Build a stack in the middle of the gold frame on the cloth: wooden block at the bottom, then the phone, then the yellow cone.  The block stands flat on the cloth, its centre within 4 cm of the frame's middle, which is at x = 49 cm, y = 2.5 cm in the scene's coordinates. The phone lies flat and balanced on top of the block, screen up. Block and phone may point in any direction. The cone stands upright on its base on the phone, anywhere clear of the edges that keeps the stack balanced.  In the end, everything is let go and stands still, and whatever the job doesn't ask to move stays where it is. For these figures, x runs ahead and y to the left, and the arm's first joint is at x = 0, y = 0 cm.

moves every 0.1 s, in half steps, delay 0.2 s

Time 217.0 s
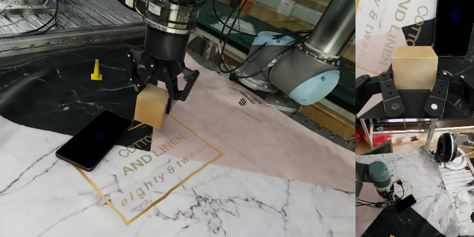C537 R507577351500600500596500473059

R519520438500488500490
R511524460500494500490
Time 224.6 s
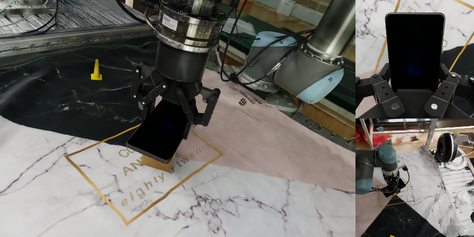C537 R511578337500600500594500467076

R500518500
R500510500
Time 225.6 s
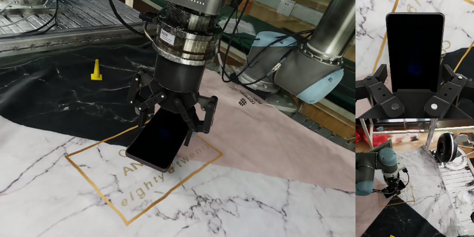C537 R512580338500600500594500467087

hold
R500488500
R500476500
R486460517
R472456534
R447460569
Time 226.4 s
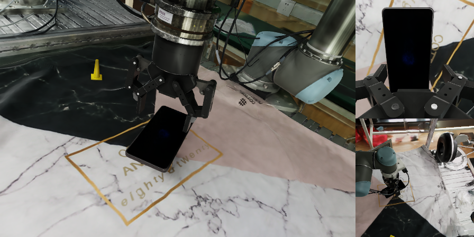C537 R508573343500600500594500467087

R416480611500500500491
R414486614501500501479
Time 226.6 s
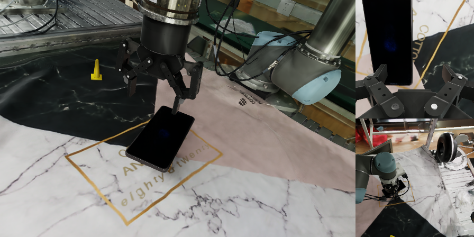C537 R498570355500600500594500467082

R415490616501500501488
R412494616500500500478
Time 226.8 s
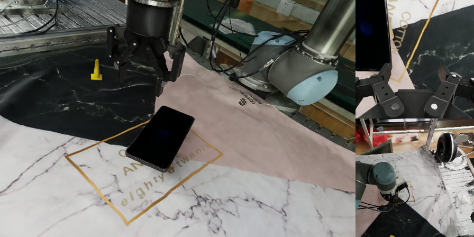C537 R491569366500600500594500467071

R412498616500500500489
R414506614500500500485
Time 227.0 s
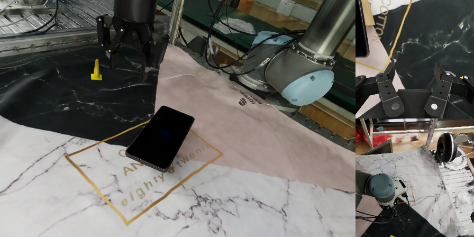C537 R485569374500600500594500467065

R416512614500500500495
R425520600
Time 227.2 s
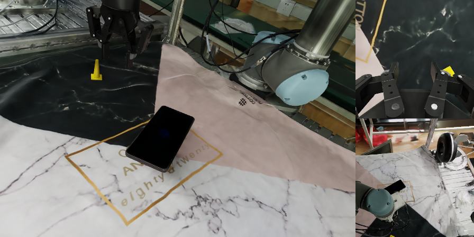C537 R477569384500600500594500467055

R435524587
R458528551
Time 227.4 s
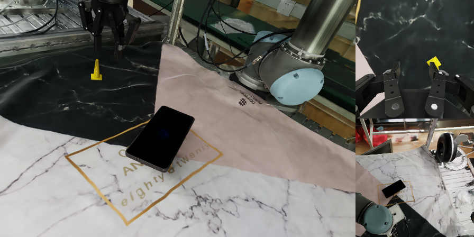C537 R470570394500600500594500467050

R474526533
R490518510
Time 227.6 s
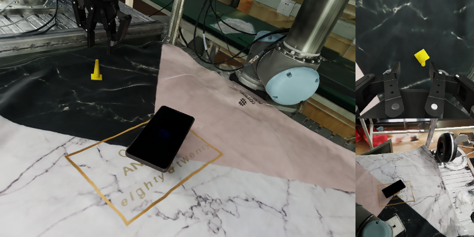C537 R465573400500600500594500467050

R497510506
hold
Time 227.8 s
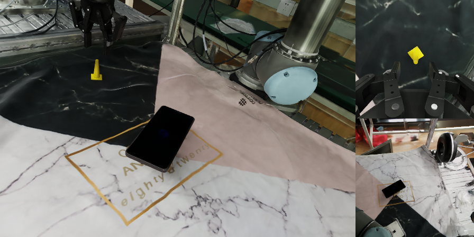C537 R464575401500600500594500467050

hold
hold
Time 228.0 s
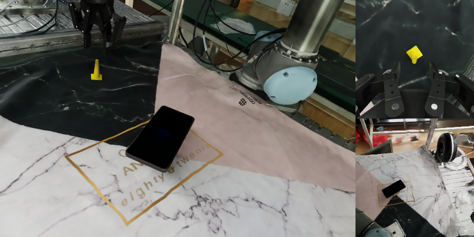C537 R464575401500600500594500467050

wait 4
R500516500
R500532500
R501560501
R500574500
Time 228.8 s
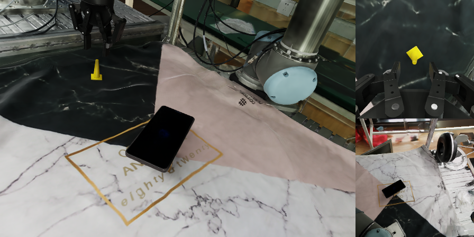C537 R464579401500600500594500467050

R501568501
R500552500
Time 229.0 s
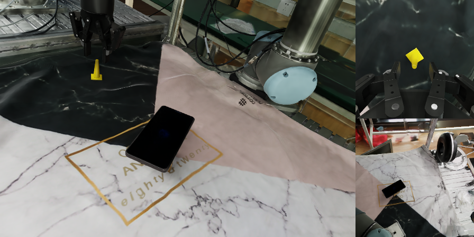C537 R464584401500600500594500467050

R500530500
R499520501
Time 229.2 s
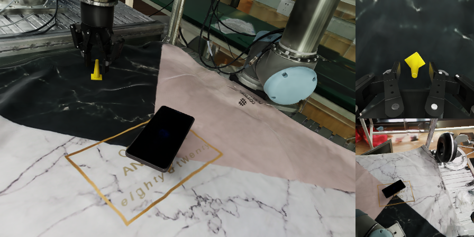C537 R464589401500600500594500467050

R499506501500500500460
R501502501500500500460
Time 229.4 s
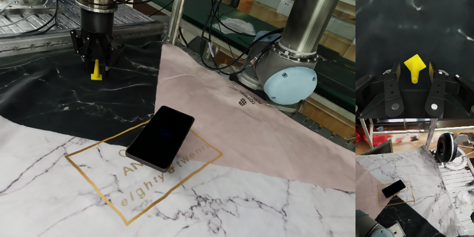C537 R464591401500600500594500467050

R501498501500500500460
R500498500500500500468
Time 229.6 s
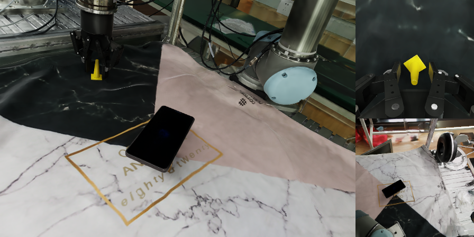C537 R464592401500600500594500467025

R499496501500500500483
R499496501500500500486
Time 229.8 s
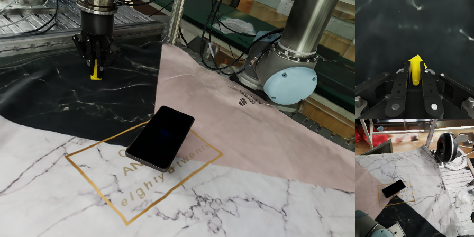C537 R464592401500600500594500467015

R499498501500500500486
R497498500501500501486
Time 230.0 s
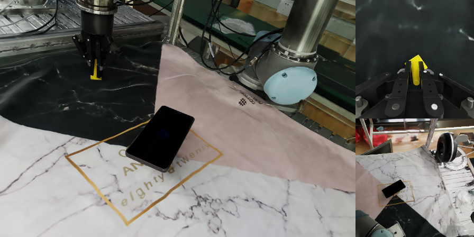C537 R464592401501600500594499467015

hold
R499486499
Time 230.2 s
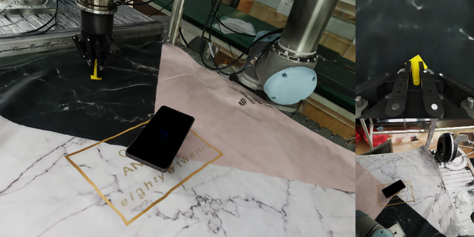C537 R464592401500600500594500467015

R501474499
R517454477
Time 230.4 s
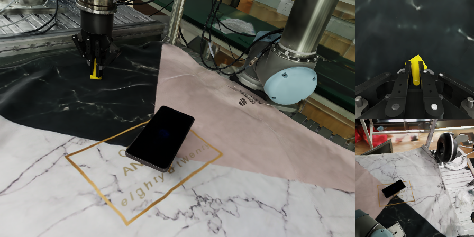C537 R464591401500600500594500467015

R532446456
R554442424
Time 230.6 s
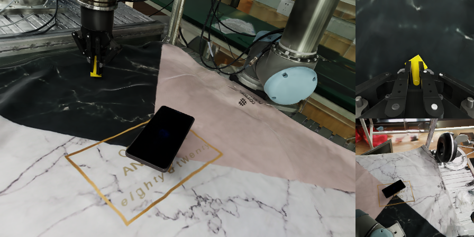C537 R465588401500600500594500467015

R567444409
R577448396
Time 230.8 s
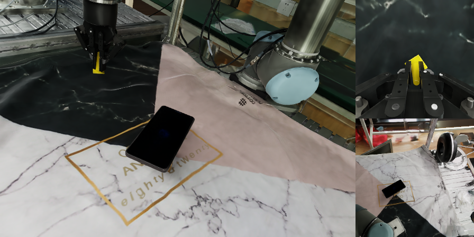C537 R469582395500600501594500467015

R578452394
R579458393
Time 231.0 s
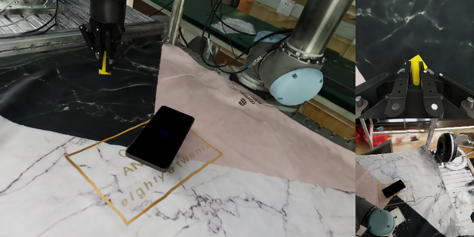C537 R476577386500600501594500467015

R579462390
R579466390
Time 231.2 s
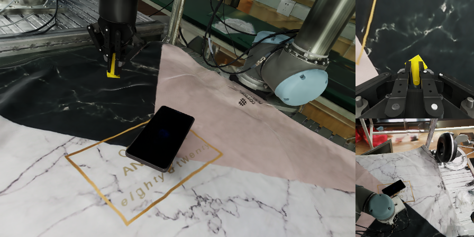C537 R483573376500600501594500467015

R579468390
R582472390
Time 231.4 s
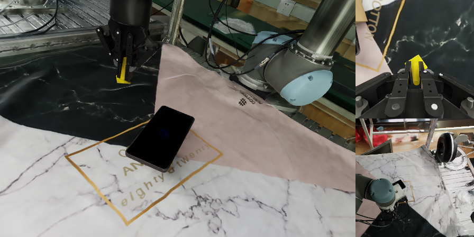C537 R492569363500600501594500467015

R584476389
R577488399
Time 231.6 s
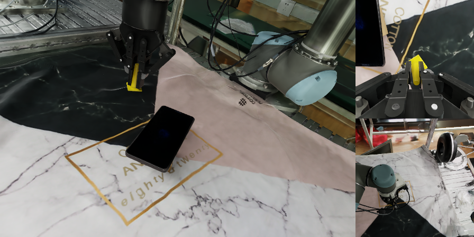C537 R498567356500600501594500467015

R570498406
R547512437
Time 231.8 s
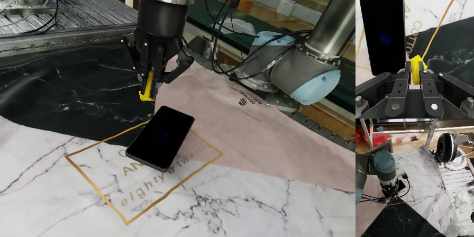C537 R506565344500600500594500467015

R529520459
R510518487
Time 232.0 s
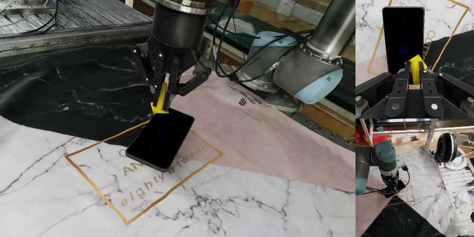C537 R510566339500600500594500467015

R506512494
R503504500
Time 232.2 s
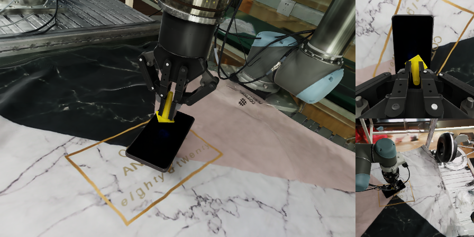C537 R511567337500600500594500467015

R501504499
hold
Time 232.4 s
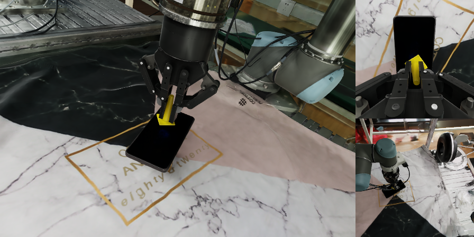C537 R511568337500600500594500467015

hold
hold
hold
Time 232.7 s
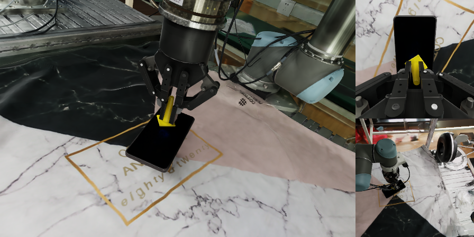C537 R511568337500600501594500467015

R500512500
R500522500
R501530501
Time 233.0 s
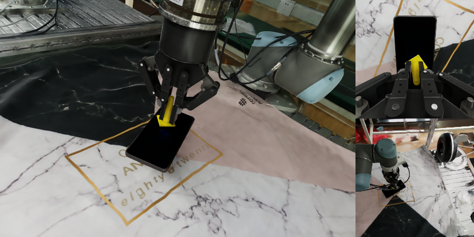C537 R511569337500600500594500467015

R501528501
R501522501
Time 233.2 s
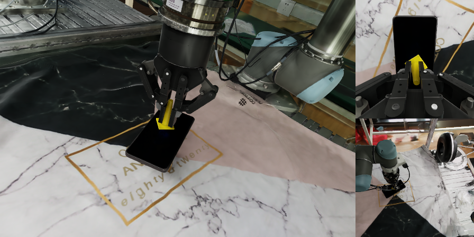C537 R511571337500600500594500467015

R500514500
R500506500
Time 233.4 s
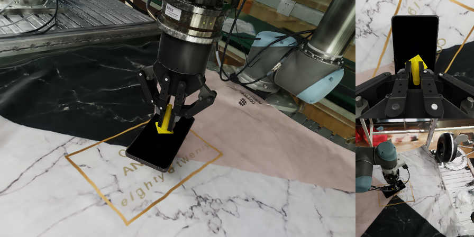C537 R512573337500600500594500467015

hold
R500500500500500500536
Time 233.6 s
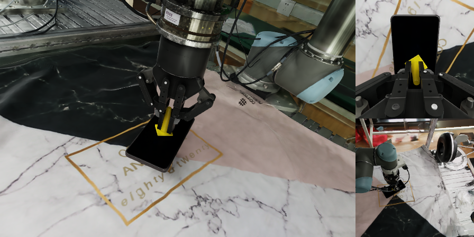C537 R511574337500600500594500467015

R500500500500500500536
R500500500500500500536
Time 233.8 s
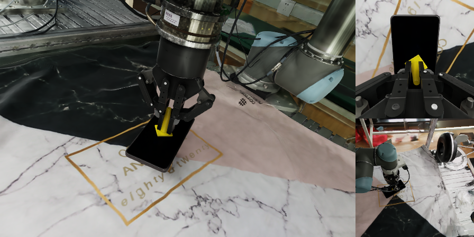C537 R512574337500600500594500467015

R500500500500500500525
R500500500500500500512
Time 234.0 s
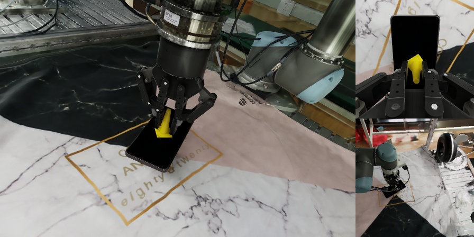C537 R512574337500600500594500467038

hold
hold
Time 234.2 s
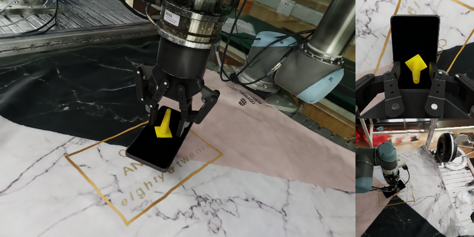C537 R512574337500600500594500467050

R500488500500500500510
R500478500500500500510
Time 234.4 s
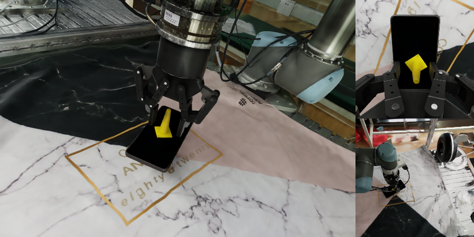C537 R512574337500600500594500467050

R499448501500500500536
R497426500499500501527
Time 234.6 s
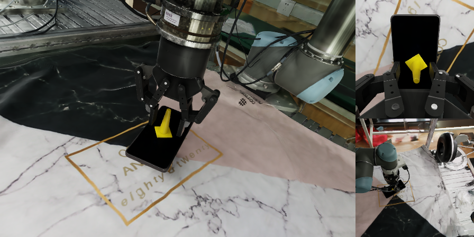C537 R512572337500600501594500467061

R499410499499500501526
R499412499499500501513
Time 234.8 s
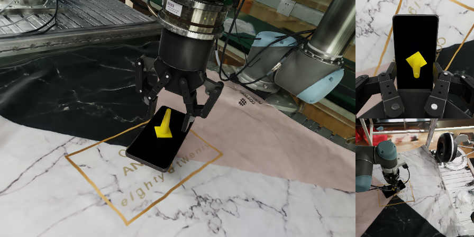C537 R512567337500600501594500467074

R500430500
R500450500
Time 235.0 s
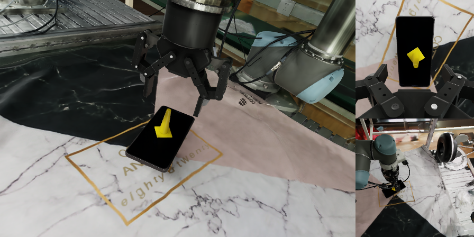C537 R512559337500600501594500467087

R500476500
R499488499
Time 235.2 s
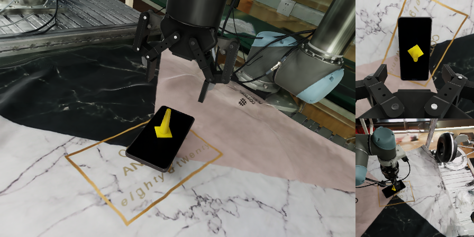C537 R512554337500600500594500467087

R499496499
R499496499
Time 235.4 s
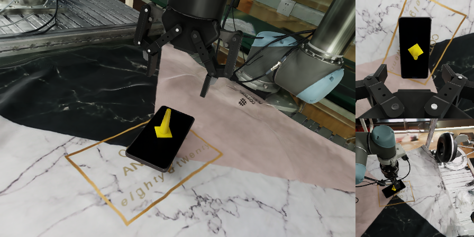C537 R512553337500600500594500467087

hold
hold
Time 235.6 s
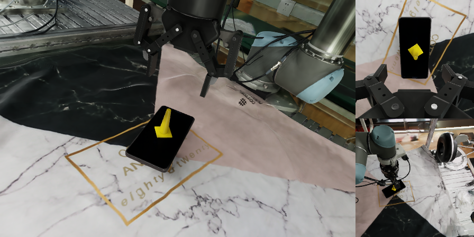C537 R511553337500600500594500467087

hold
hold
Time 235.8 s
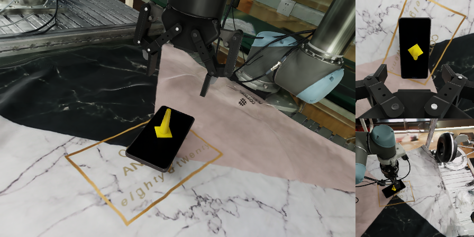C537 R511553337500600500594501467087

hold
hold
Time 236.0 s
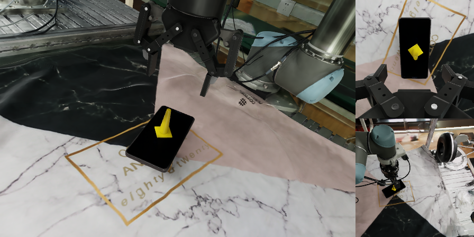C537 R511553337500600500594501467087

hold
hold
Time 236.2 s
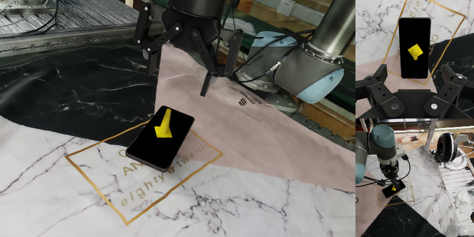C537 R511553337500600500594501467087

hold
hold
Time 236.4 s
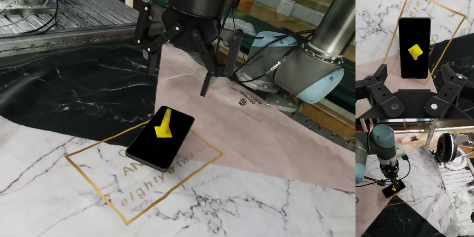C537 R511553337500600500594501467087

hold
hold
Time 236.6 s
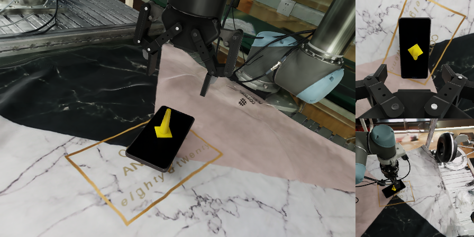C537 R511553337500600500594501467087

hold
hold
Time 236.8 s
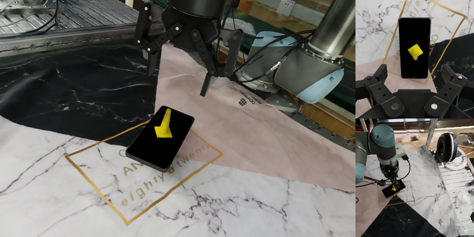C537 R511553337500600500594501467087

done
